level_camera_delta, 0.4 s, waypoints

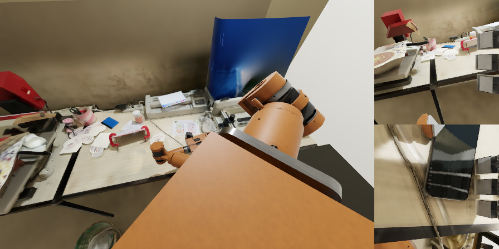R 94 763 443, -10 99 5, -87 -11 48, 80, tips -135 -45 137, -183 -133 129, -162 -164 126, -135 -189 114. L -587 563 -151, -74 38 56, 48 -29 83, 87, tips -133 49 137, -180 148 125, -155 177 124, -127 200 113. Base. Head -52 48. Camera 783, 0 76 65, 100 0 0

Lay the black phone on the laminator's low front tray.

R500499497499500500509t501505503i491493497m491493498r491492497 L500500500500500500499t500501500i499500500m500500500r499501500 B500500500
